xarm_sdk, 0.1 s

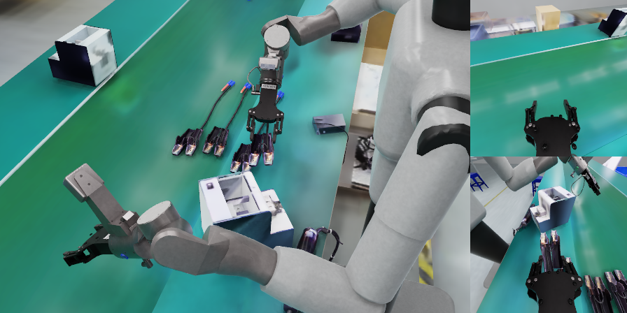R 333 -89 108, -10 81 -58, 99 11 -2, 47. L 575 338 114, 79 -22 -57, -27 -96 0, 70. Camera 136 787 797, 23 -73 -64, -96 -29 0
right.set_servo_cartesian([332.9, -89.2, 108.1, -177.8, -54.7, 94.5])
right.set_gripper_position(573)
left.set_servo_cartesian([574.7, 338.4, 113.6, -179.7, -55.1, -16.0])
left.set_gripper_position(850)

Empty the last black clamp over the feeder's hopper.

right.set_servo_cartesian([367.2, -53.6, 143.6, -179.3, -55.0, 104.6])
right.set_gripper_position(29)
